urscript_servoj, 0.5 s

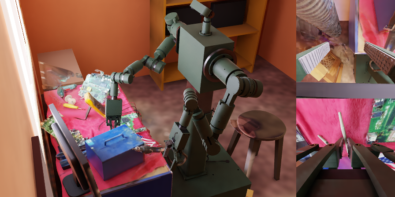R joints 158 -124 61 25 23 -74 -43, 561 13 23, 18 33 -93, -98 12 -15, 10. L joints -109 -86 108 -139 -6 140 -23, 394 440 132, 29 1 -96, 0 -100 -1, 85. Camera 879 1468 1289, -29 -77 -56, -94 35 0
servoj([2.7506, -2.1578, 1.0712, 0.4303, 0.3931, -1.2947, -0.7495]) # right
rq_move(224) # right
servoj([-1.9015, -1.4979, 1.8815, -2.4216, -0.1108, 2.4353, -0.3971]) # left
rq_move(0) # left

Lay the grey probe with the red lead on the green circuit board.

servoj([2.5649, -2.0117, 1.0418, 0.9874, 0.4221, -1.6913, -0.7780]) # right
rq_move(255) # right
